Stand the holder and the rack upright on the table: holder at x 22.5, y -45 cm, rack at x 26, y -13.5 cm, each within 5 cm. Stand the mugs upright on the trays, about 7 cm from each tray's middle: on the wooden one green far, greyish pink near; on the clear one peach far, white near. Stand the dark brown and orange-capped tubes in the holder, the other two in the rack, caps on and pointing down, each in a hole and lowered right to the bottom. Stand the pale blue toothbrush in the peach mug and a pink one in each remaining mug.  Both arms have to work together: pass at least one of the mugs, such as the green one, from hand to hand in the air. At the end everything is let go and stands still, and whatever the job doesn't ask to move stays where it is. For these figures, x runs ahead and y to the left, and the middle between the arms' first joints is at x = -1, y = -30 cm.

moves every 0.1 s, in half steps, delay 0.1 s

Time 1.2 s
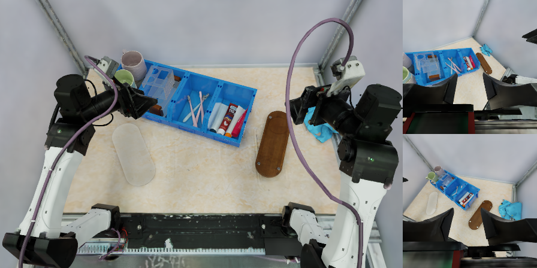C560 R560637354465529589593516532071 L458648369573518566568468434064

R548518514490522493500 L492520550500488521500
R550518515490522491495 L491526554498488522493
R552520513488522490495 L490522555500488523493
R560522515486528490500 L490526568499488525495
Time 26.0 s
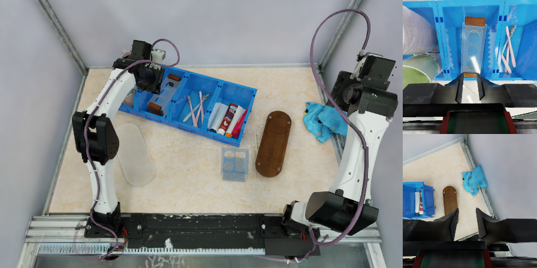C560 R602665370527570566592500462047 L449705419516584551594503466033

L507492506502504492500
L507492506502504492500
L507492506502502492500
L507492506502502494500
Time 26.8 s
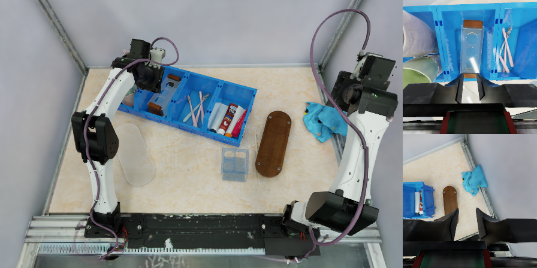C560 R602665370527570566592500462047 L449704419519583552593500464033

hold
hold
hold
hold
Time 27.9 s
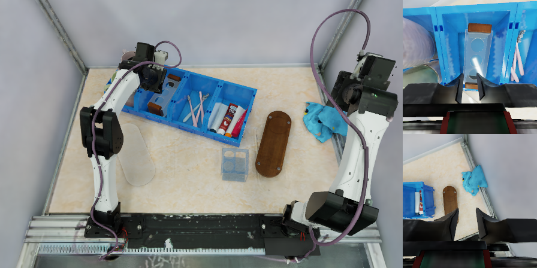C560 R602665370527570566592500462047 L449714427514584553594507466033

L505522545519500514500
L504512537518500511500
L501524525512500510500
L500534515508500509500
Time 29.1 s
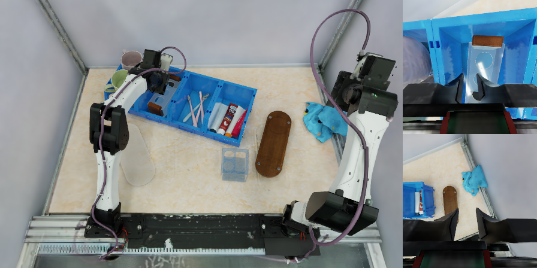C560 R602665370527570566592500462047 L449724436510579561593515466034

L501528498
L501522496
L501518496
L501518496
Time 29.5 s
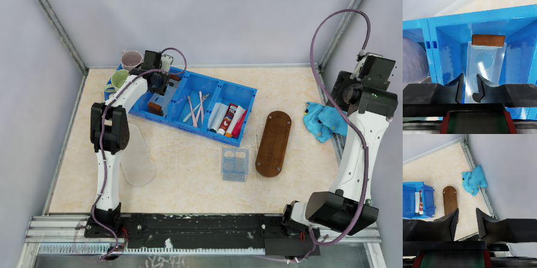C560 R602665370527570566592500462047 L449725436509579560593515466034

L499514496
L495512494
L496512493496500505466
L496512493496500505466
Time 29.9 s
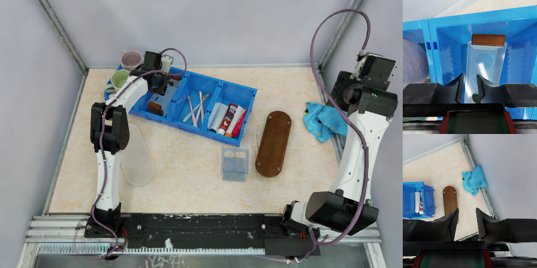C560 R602665370527570566592500462047 L449726437509578562593516466031

L494510492497500503473
L494512492497500503473
L494512492497500503473
L494512492
L494512492
L494512492
L494512492
L494512492
L494512492
L494512492
L494512492
L493490488
L490468485
L489444482
L487420480
L490396478
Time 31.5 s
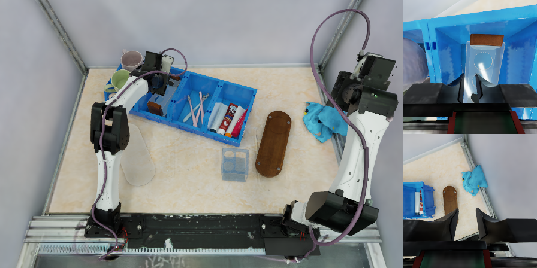C560 R602665370527570566592500462047 L449726436509579561593516466027

L494372484
L498364493
L499368496507500498490
L497398489
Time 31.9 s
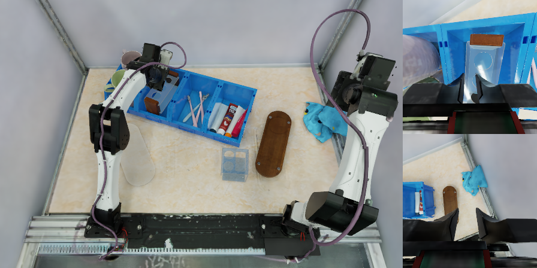C560 R602665370527570566592500462047 L449715435507580559592517466027

L497420482
L489438466
L485440450
L477430431505500497490
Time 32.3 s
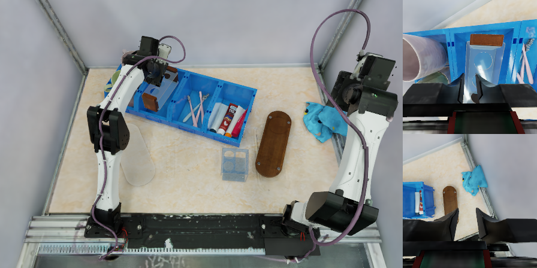C560 R602665370527570566592500462047 L448711433506582557592517465027

L472404419512500495490
L478382441521500492490
L478366454528496489490
L477372456528492491490
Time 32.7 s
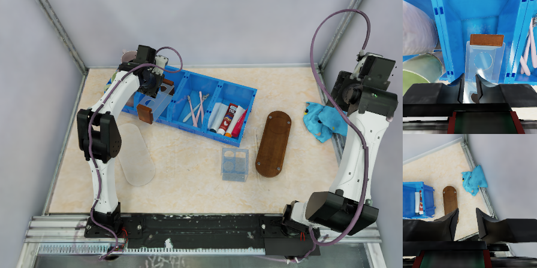C560 R602665370527570566592500462047 L444710419505586551592517464027

L475398449521490492490
L469392426516476494490
L468378409517462492490
L467364392517452492490
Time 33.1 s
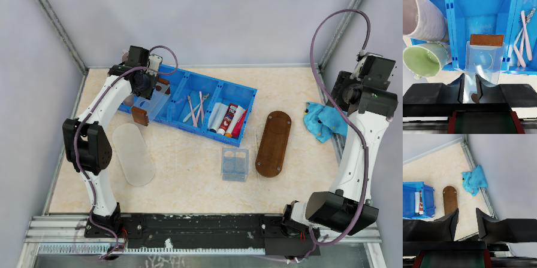C560 R602665370527570566592500462047 L441701410502583556593519468027

L473386413514460494490
L478394404512460493490
L485430402508458494490
L487454388504452495490
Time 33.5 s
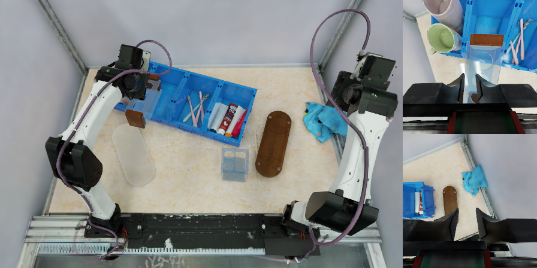C560 R602665370527570566592500462047 L437687399492579560597519487027

L490462405506460495490
L499480416507462496490
L502500428510460495490
L505512435509462496490
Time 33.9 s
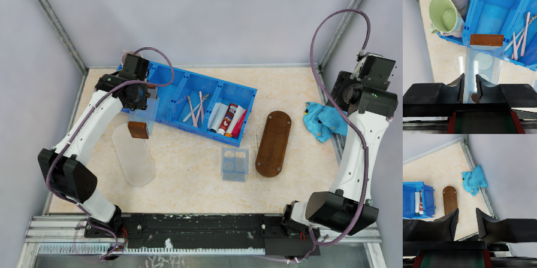C560 R602665370527570566592500462047 L438687386483580557598520501027

L514522439510466495490
L516522446514466496490
L515528448516464494490
L512510466518470495490
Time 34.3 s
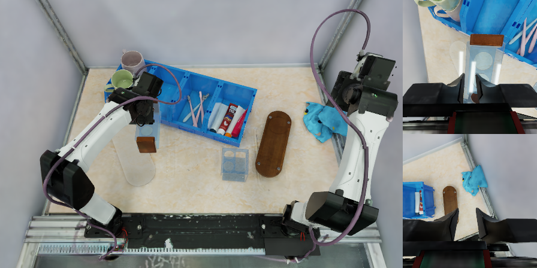C560 R602665370527570566592500462047 L441697376474582552597523512027

L514510473521468494490
L516512473521468494490
L518524466521466494490
L515518469516472494490
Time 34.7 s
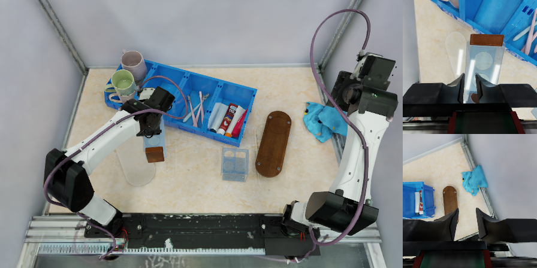C560 R602665370527570566592500462047 L445704370469580551595523522027

L511514476516472494490
L506508485516474496490
L504510485515476498490
L504512485510480501490
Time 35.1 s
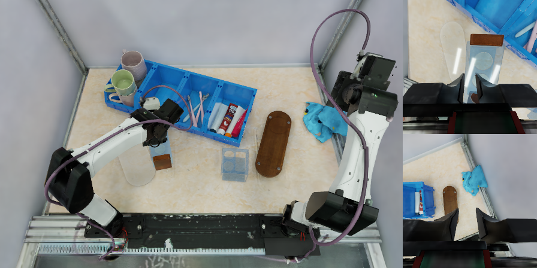C560 R602665370527570566592500462047 L448710365466580550593520531027

L501510488510482501490
L498506491510484503490
L495502490508484502490
L496500493508486502490
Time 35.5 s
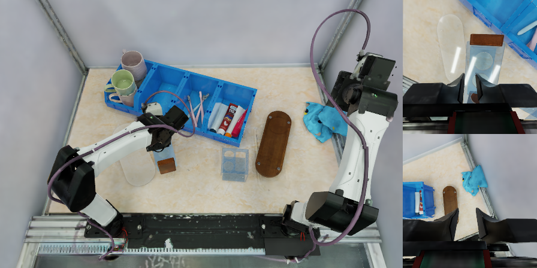C560 R602665370527570566592500462047 L450714362464579550591519536027

L494500492507488504490
L493500490507488506490
L492496493507490506490
L490492497507492506490
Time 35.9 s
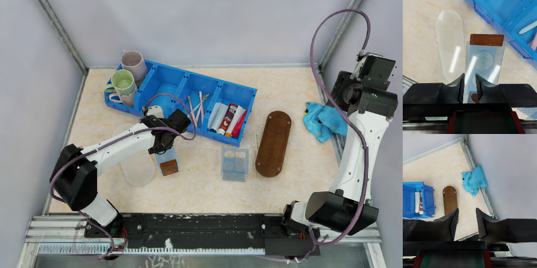C560 R602665370527570566592500462047 L452716361463579549590518539027

L486488498505492506490
L486486498505494506490
L486486498505494506490
L486486498505494506490
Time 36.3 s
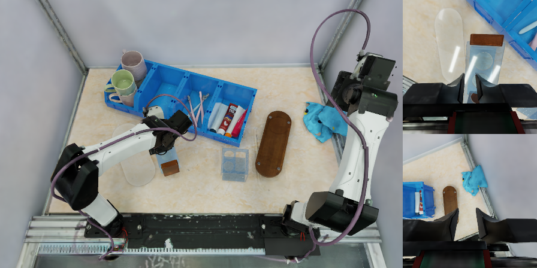C560 R602665370527570566592500462047 L452716361463579549590517540027

L486486498505496506490
L488488497503496505490
L492490498
L496492499
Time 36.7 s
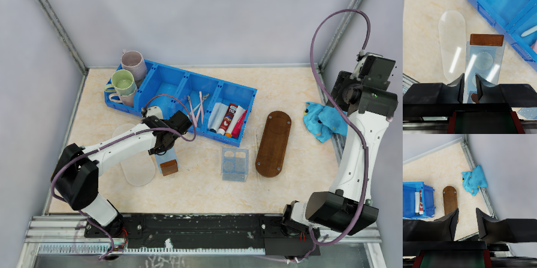C560 R602665370527570566592500462047 L450716361460577549588519542027

L502492501
L503492503
L505494504
L505492504
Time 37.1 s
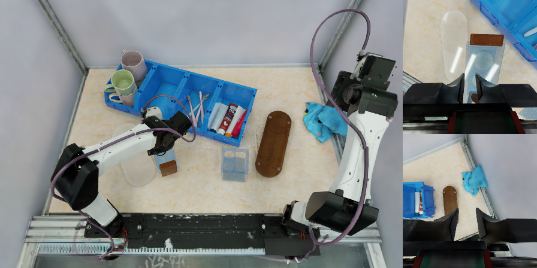C560 R602665370527570566592500462047 L450715360459577549588520543027

L505494504
L505494504
L503494503
L503494503
L502496501
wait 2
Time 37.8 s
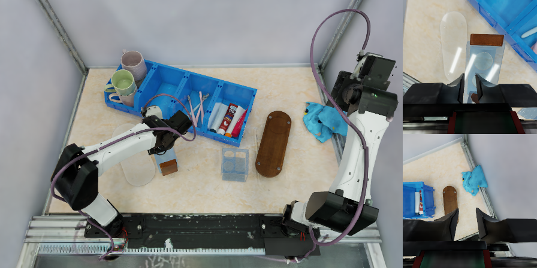C560 R602665370527570566592500462047 L450715361459577549588519543027

hold
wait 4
L499520496494496500490
L500538494490490499490
L500552492486486498490
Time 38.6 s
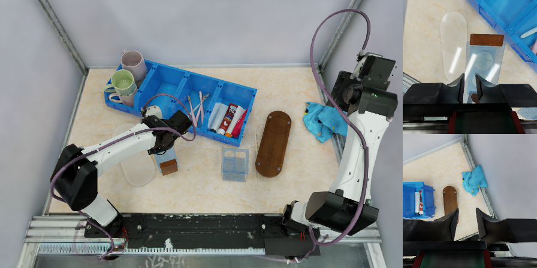C560 R602665370527570566592500462047 L450714361459577550588519543027

L501562490482484497490
L501562488482486497490
L501556490484488497490
L498550491488492497490
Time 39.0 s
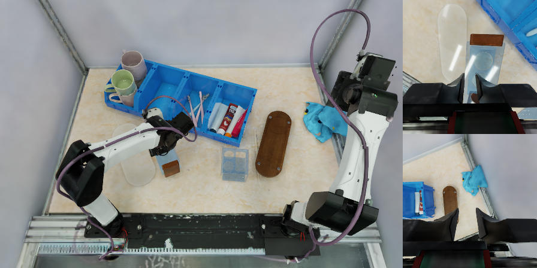C560 R602665370527570566592500462047 L451719360458578546586520546027

L496550493490494499490
L496552493490494499490
L494550492490494499490
L492554491487494500490
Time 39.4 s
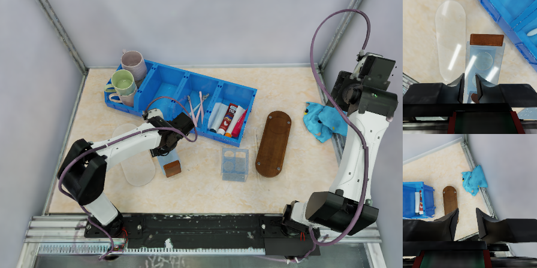C560 R602665370527570566592500462047 L452721361458579545586519547027

L490554491489494501490
L491552489489496501490
L491548489489496501490
L491542489489496501490
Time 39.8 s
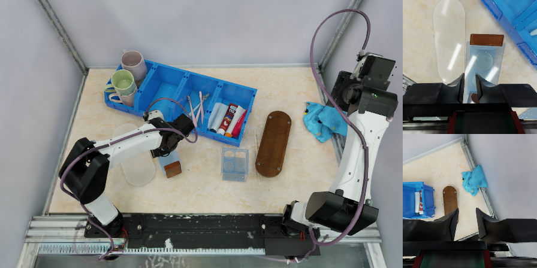C560 R602665370527570566592500462047 L452723361458579545586519548027

L492538491489496501490
L493538490489496501490
L491538489489496501490
L491536489489496501490
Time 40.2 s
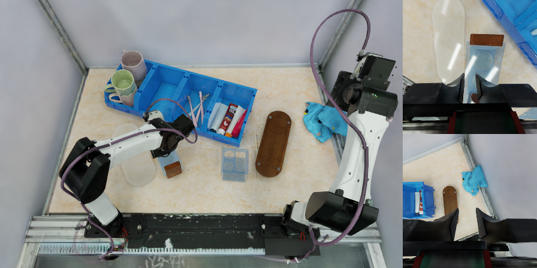C560 R602665370527570566592500462047 L452724361458579544586519548027

L494522492492498500490
L497512495
L498508493
L498508491
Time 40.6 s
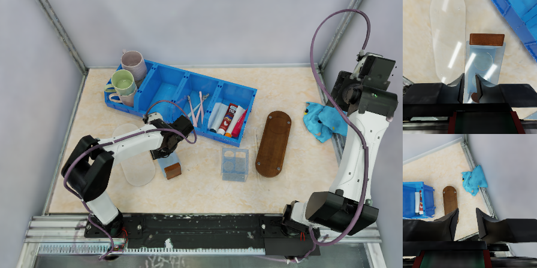C560 R602665370527570566592500462047 L451727360457580542585520549027

L498506493
L499504496498500501490
L502500501500500500490
L502500501500500500515
L502500501500500500515
L500500500500500500514
hold
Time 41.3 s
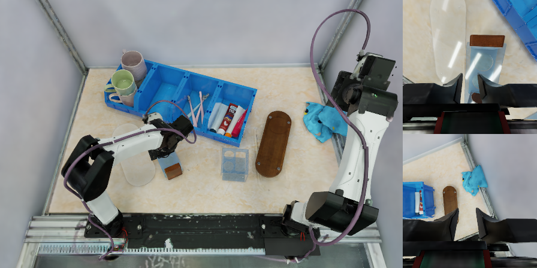C560 R602665370527570566592500462047 L451727360457580541585520549039

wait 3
L502474501
L502452501
L503428503
L507406506
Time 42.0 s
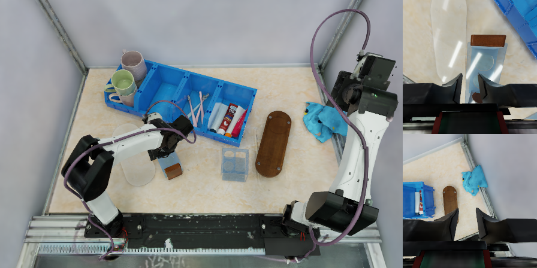C560 R602665370527570566592500462047 L451726360457581540585521549040

L501402519509502498500
L490404526513504500500
L475416549518506501500
L464422573526508505500
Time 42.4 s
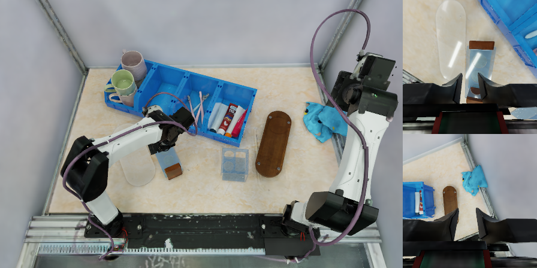C560 R602665370527570566592500462047 L452718362458581541585519549040

L458424592531510507500
L473434579529510507500
L479428587536510506500
L478422596540512505500
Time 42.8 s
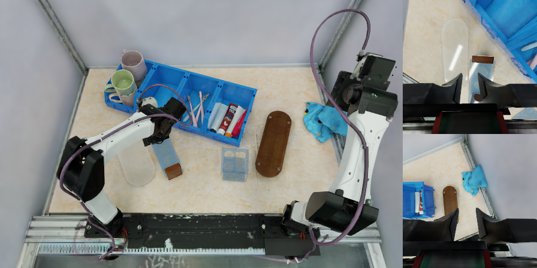C560 R602665370527570566592500462047 L447715370457578545586520547040

L474418603543510504500
L467412611544510505500
L467410611546510507500
L473414600542510506500
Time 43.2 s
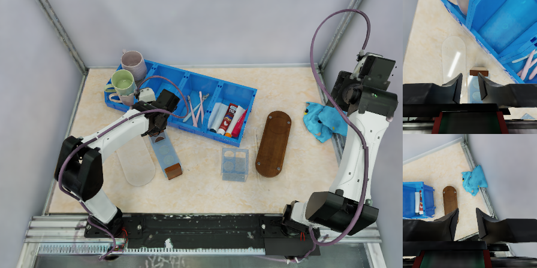C560 R602665370527570566592500462047 L443712381459573555588516545040

L470414602544508507500
L468414603544508507500
L471418593541506508500
L470420595540508507500
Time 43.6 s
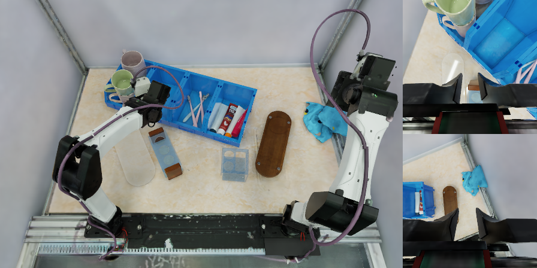C560 R602665370527570566592500462047 L439707393461565565590512542040

L471422598540508507500
L473430592538508507500
L474434597538508507500
L477434600536510506500
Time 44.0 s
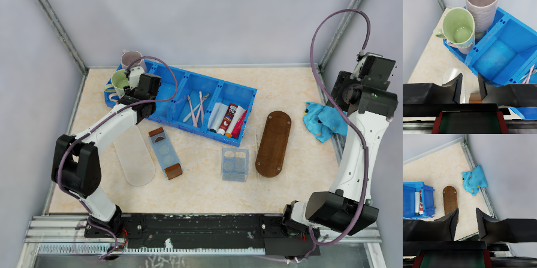C560 R602665370527570566592500462047 L434701404461555574591509541040

L480434598536512504500
L481432592534510504500
L487424586535510502500
L494418577535510502500
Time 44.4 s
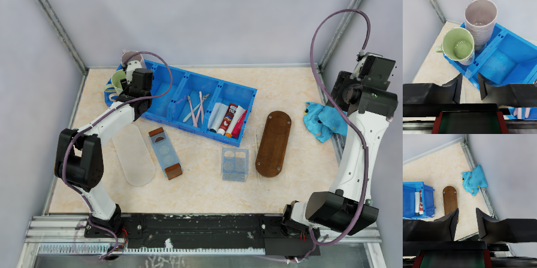C560 R602665370527570566592500462047 L430701414462548579592509539040

L495420567534508499500
L495424559531506501500
L495428553527504500500
L496430549527504500500
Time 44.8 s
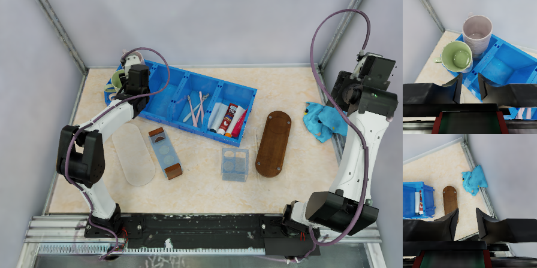C560 R602665370527570566592500462047 L429699420464542583593508536040

L495432544525504499500
L493432544525504499500
L494432542525504499500
L495434538523502499500
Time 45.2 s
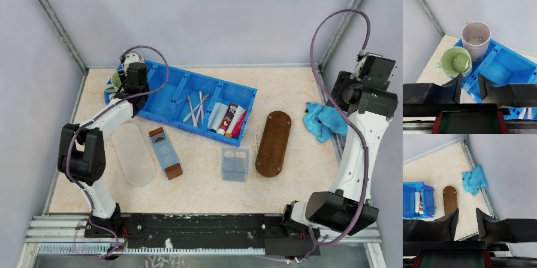C560 R602665370527570566592500462047 L428698423465540585593507535040

L499436533521502498500
L500436529521502498500
L501438525519500499500
L499440525519500499500
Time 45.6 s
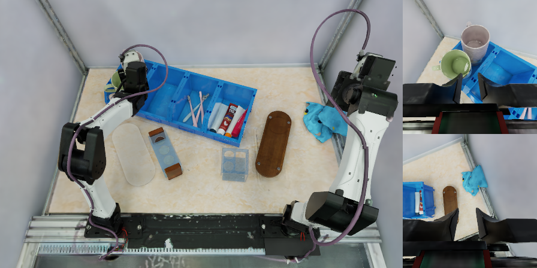C560 R602665370527570566592500462047 L428697425466538586594506535040

L497440524519500499500
L498448520517500499500
L497464512511500499500
L499482504
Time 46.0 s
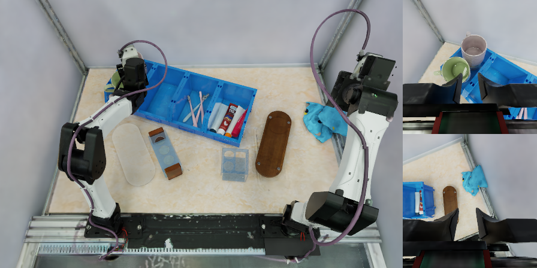C560 R602665370527570566592500462047 L428692428466533588594504535040

L500490500
L501496498
L501496498
L501496498
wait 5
L488510513499494502500
L479520529501488504500
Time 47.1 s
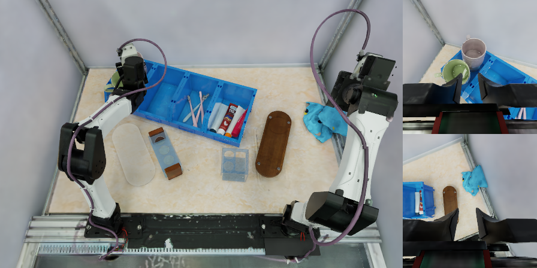C560 R602665370527570566592500462047 L428690428466531589594503535040

L479522529499490504500
L476544533496488505500
L475554528494488505500
L475548528496486505500
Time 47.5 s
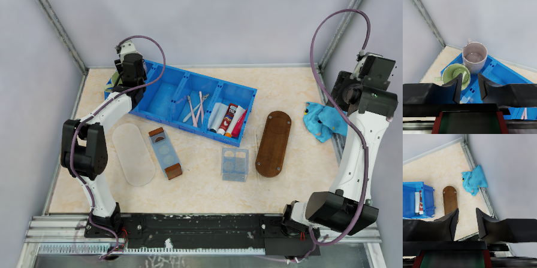C560 R602665370527570566592500462047 L426691432464531588593503537040

L479542523499488504500
L483538516501490504500
L486536511501492504500
L489536509501494504500
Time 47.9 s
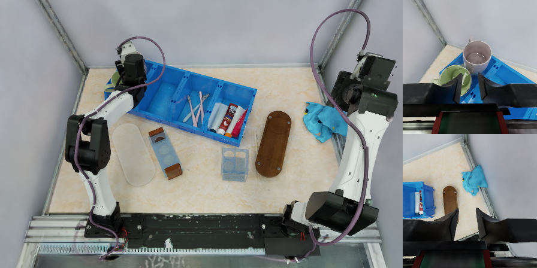C560 R602665370527570566592500462047 L424694435461531587592504540040

L488542507499494504500
L486548506497494503500
L487550502495494503500
L487548500493494504500
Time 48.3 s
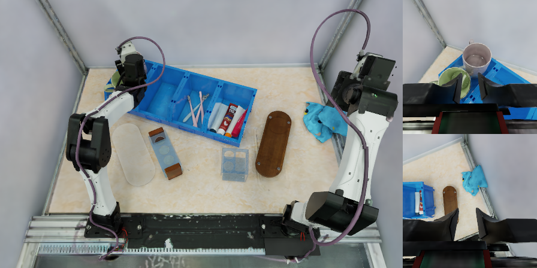C560 R602665370527570566592500462047 L423695437460529587591503541040

L492546498493496504500
L493542496493496504489
L493540496495496503489
L493542496493496502483
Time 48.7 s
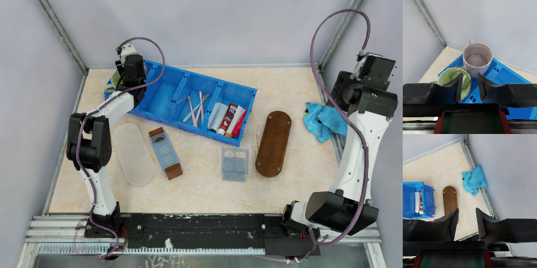C560 R602665370527570566592500462047 L423696437460529587591503541034

L493540496493496502491
L493534494493496502487
L495520494495498503492
L497506497499498502488
